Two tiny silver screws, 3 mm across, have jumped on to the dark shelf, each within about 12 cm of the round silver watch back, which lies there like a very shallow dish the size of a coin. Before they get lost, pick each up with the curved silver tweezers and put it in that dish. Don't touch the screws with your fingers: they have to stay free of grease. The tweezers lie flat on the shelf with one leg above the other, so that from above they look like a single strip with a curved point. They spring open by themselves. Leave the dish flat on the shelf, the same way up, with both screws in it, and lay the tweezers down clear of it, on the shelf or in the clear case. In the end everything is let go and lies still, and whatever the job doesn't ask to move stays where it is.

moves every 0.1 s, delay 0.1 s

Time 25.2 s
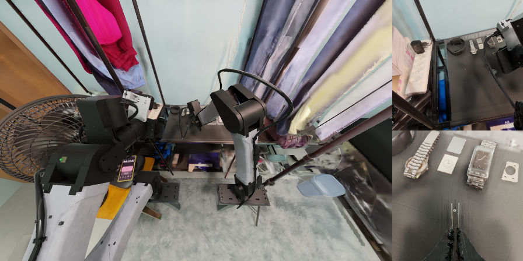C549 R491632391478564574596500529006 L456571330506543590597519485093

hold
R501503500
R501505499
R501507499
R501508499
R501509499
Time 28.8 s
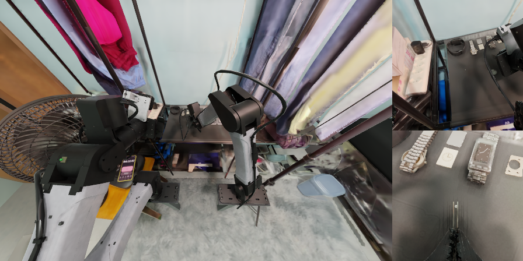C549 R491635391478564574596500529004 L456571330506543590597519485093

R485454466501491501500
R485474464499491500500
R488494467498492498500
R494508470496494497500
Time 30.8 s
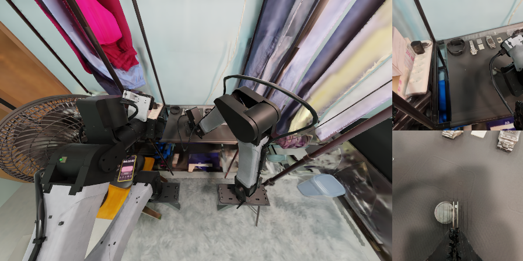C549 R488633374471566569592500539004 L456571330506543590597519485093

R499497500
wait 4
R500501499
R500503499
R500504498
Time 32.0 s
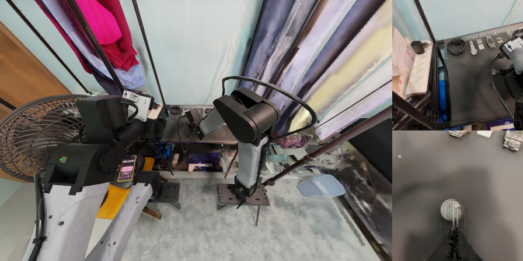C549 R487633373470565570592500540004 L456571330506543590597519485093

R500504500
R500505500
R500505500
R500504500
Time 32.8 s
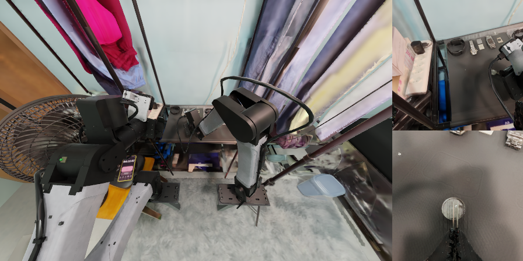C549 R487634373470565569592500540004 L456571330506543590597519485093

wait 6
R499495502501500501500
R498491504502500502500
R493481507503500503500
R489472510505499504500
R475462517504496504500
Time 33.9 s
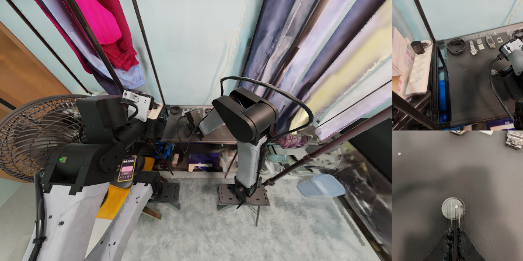C549 R487634373470565569592500540006 L456571330506543590597519485093

R463453523503494503500
R453460523500491501500
R452478515495489497500
R461502504490489493500
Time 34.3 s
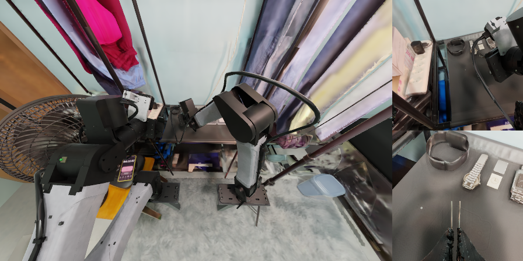C549 R476620383464558573590502543006 L456571330506543590597519485094

R475524496488491491500
R484528492489493492500
R488526492491494494500
R487519494494495496500
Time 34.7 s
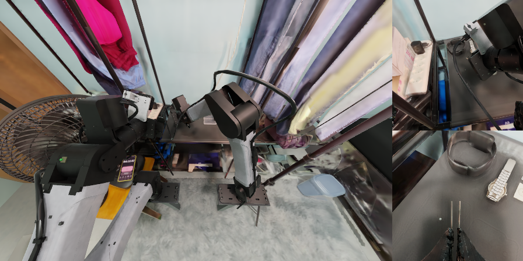C549 R468625385463565566587500549006 L456571330506543590597519485094

R486510496496495498500
R487504497497495499500
R489502497498496500500
R492503497498497500500
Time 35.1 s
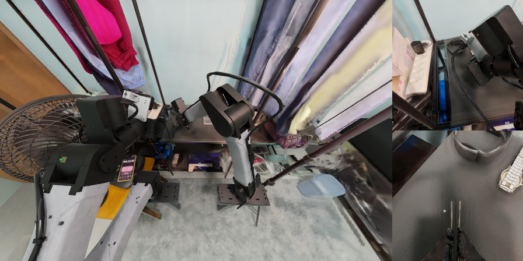C549 R467630384463569563586499551006 L456571330506543590597519485094

R493506496498497500500
R493507496499497500500
R493506496499497500500
R493503497
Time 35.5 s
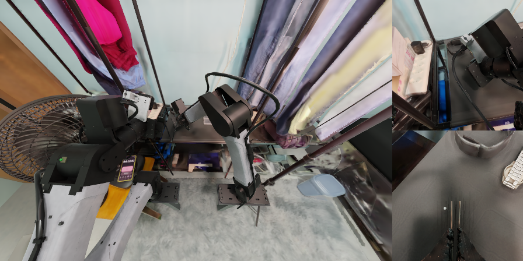C549 R467632384464570562586499551006 L456571330506543590597519485094

R493501496
R493500497
R493500497
R493500496
R494500497
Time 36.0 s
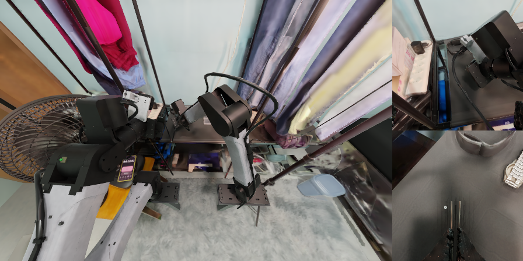C549 R466632383463570562586499552006 L456571330506543590597519485094

R495500498
R498500500
hold
R499498501
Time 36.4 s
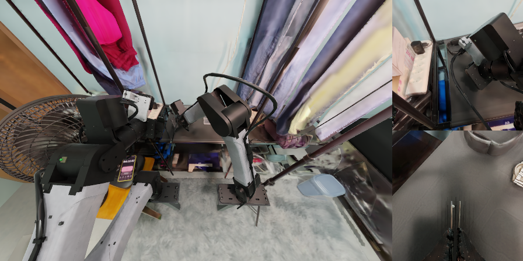C549 R465633382462570560585500553006 L456571330506543590597519485094

R500498501
R500498501
R500498501
R500498501
R500498501
R500498501
R500498501
R499500500
R498502499
R499504499
R499507498
R501510497
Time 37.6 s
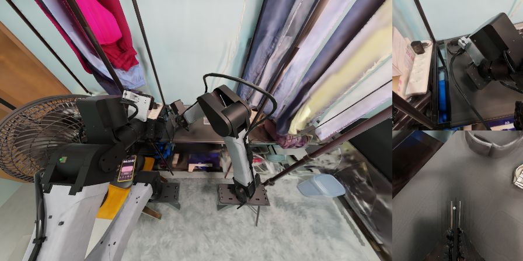C549 R465633383461569561584500553006 L456571330506543590597519485094

R502512496
R503511496
R503511495
R504511495
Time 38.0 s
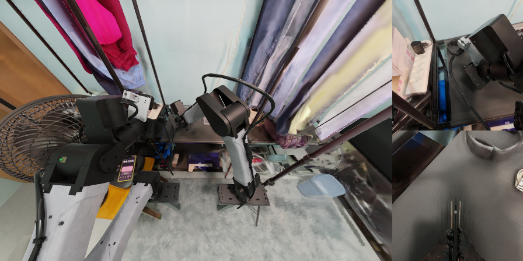C549 R464633383461568562584500554006 L456571330506543590597519485094

R504511494
R504512494
R504511494
R504511494
R504508496
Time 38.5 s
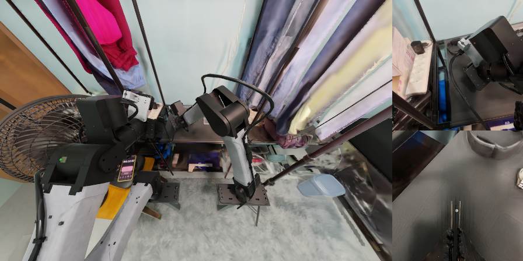C549 R464634383461569561584500554006 L456571330506543590597519485094

R503504498
hold
hold
hold
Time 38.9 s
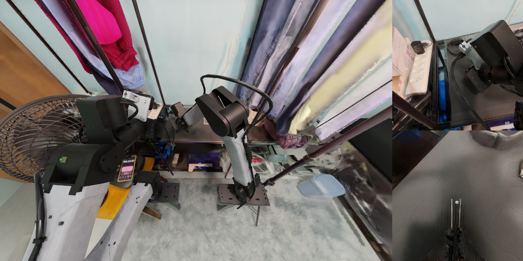C549 R465636382461570560584500554006 L456571330506543590597519485094

hold
hold
R500499500500500500494
R500499500500500500494
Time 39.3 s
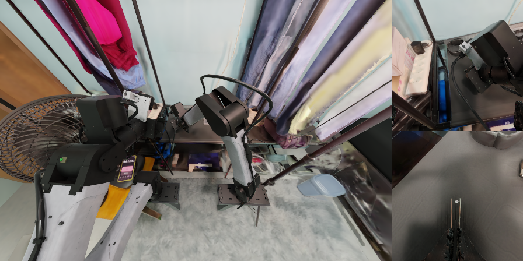C549 R465636382461570560584500554005 L456571330506543590597519485094

R500499500500500500504
hold
hold
hold
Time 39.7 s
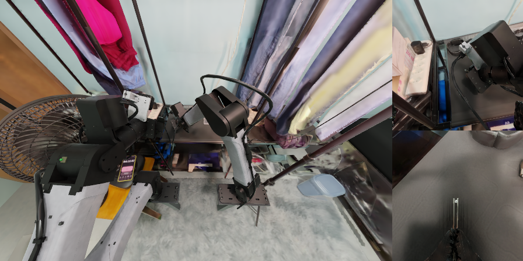C549 R465636381461570560584500554004 L456571330506543590597519485094

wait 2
R499495502501500501500
R498491503
R501480504503501503500
R504469506505502504500
R519460499504505504500
R533451492503508503500
R541456486502510502500
R546468487500512500500
R545485488498512498500
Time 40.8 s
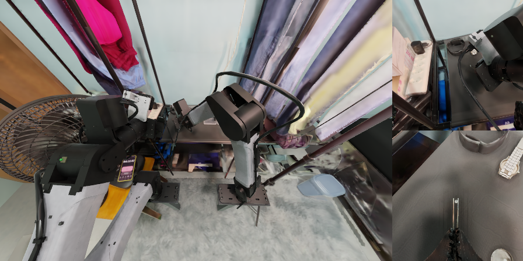C549 R471625377461567563586502551004 L456571330506543590597519485094

R539503489496511497500
R532509491497509497500
R526508494499508498500
R522502498501507499500
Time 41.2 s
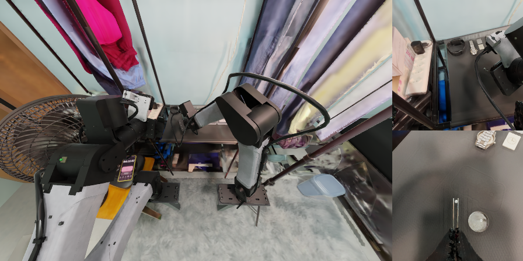C549 R480629372467572561589501546004 L456571330506543590597519485094

R517495503503506500500
R513488508505506501500
R509487509506505502500
R507488509506505502500
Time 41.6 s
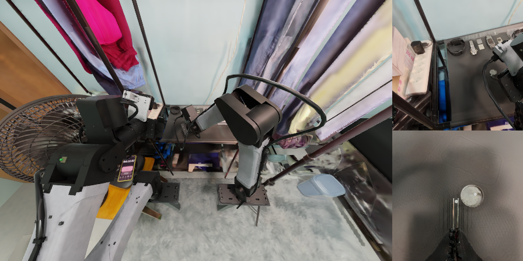C549 R484634369470575559590501544004 L456571330506543590597519485094

R507491509506505502500
R506492508505505502500
R506494508505504501500
R506494508504504501500
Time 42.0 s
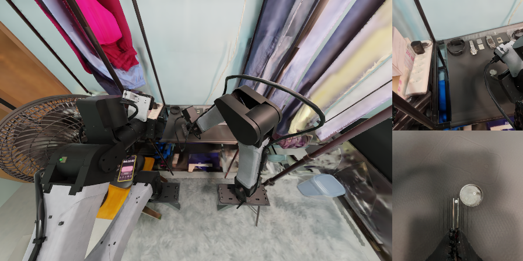C549 R484634369469574560590501544004 L456571330506543590597519485094

R506494508504504500500
R506494508504504500500
R506494507503504500500
R506495507503504500500
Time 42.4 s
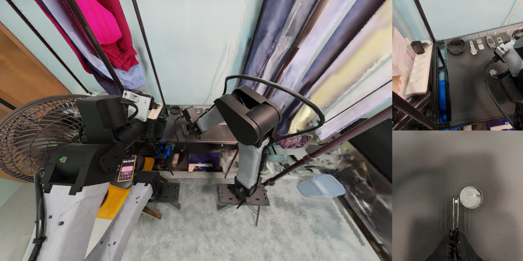C549 R484634369469573561590502544004 L456571330506543590597519485094

R507495507503504500500
R506495506503504500500
R505496504502503500500
R503497503
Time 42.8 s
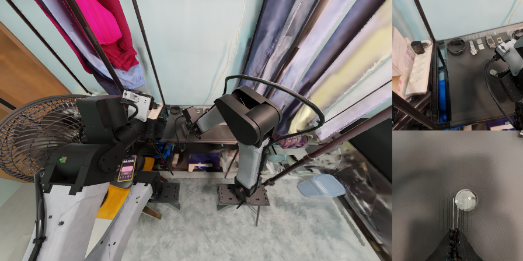C549 R485633370470572563591500542004 L456571330506543590597519485094

R502497502
R501497501
R500498500
R499498500
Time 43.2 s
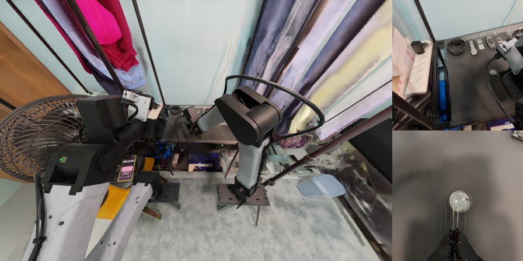C549 R486633371472571564591500540004 L456571330506543590597519485094

R499498500
R499498500
R499498500
R499498500
R499498500
R499498500
R499498500
R500500501
R502501502
R502503502
R502505501
R500505500
R499505499
R499505499
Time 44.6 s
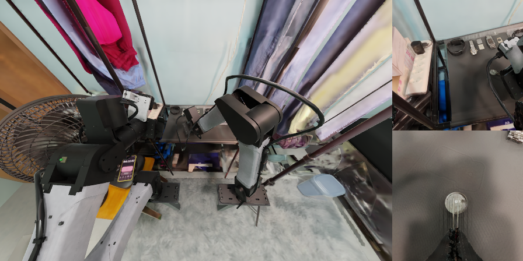C549 R486633372472570565592500540004 L456571330506543590597519485094

R499505499
R499506499
R499506498
R500506498
R500506498
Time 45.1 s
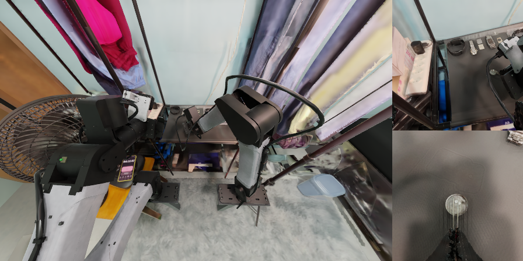C549 R486633372471570565592500540004 L456571330506543590597519485094

R500506498
R499505499
R499505499
R500504499
R499502499
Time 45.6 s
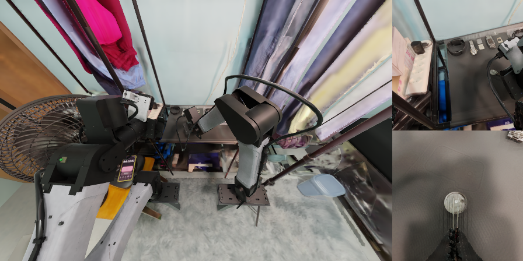C549 R487634372472571565592500540004 L456571330506543590597519485094

hold
hold
R500500500500500499505
R500500500500500499505
hold
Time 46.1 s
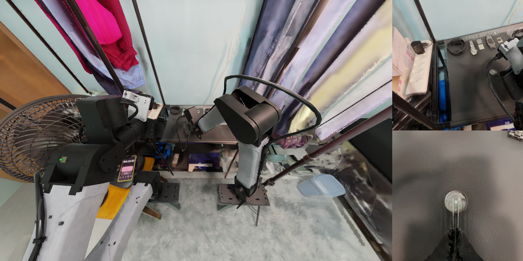C549 R487634372472571565592500540006 L456571330506543590597519485094

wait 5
R498496501500500501500
R497492503501500501500
R498484504504500503500
R500476506507500504500
R512473503512500506500
R523470500517501509500
R532477497519501509500
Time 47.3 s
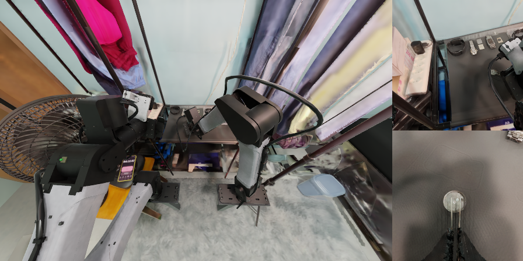C549 R489634371471569567592499540007 L456571330506543590597519485094

R528480499519501509500
R517479503518499508500
R507481505516499508500
R502483506514499507500
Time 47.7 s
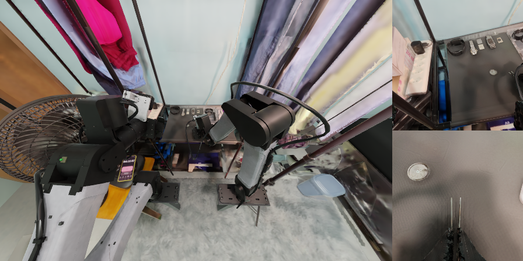C549 R500636367471562573593499538007 L456571330506543590597519485094

R501489504512499506500
R502497502508499505500
R503500501506499504500
R502496502506499504500
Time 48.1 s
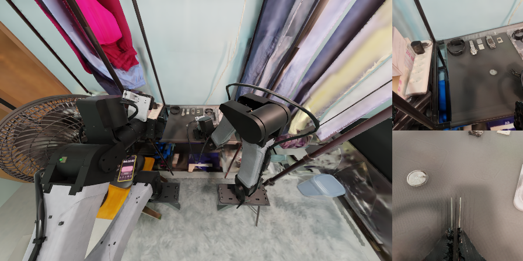C549 R500636368469555577592499538007 L456571330506543590597519485094

R501496502506499503500
R500497501505500503500
R501500500504500502500
R501499500503500502500
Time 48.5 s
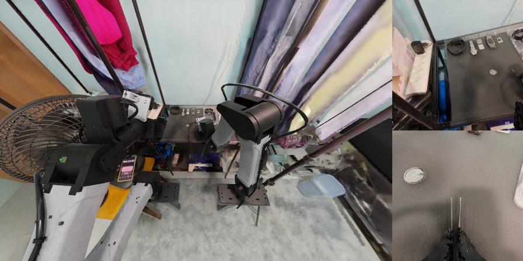C549 R501637368468553578592499539007 L456571330506543590597519485094

R501497500503500502500
R500496500503500502500
R501495500503500502500
R501496500503500502500
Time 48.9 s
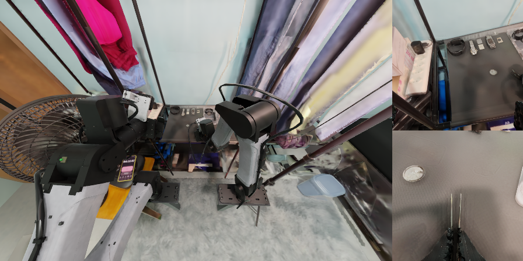C549 R501638368468553578592499539007 L456571330506543590597519485094

R501496500
R501496500
R501496500
R500496501
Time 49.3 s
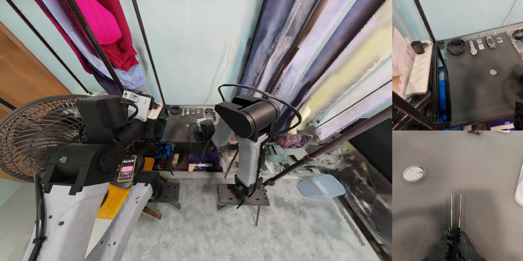C549 R501638368467552579592499539007 L456571330506543590597519485094

R500497501
hold
hold
hold
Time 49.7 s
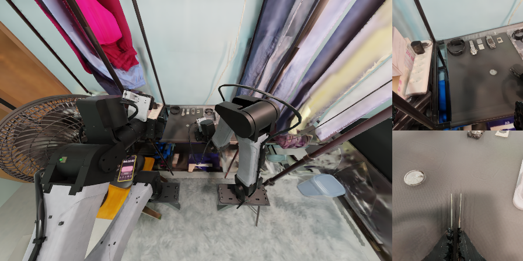C549 R501637368467550580592500539007 L456571330506543590597519485094

hold
R500500499499500500516
R500500500499500500516
R500500500499500500509
hold
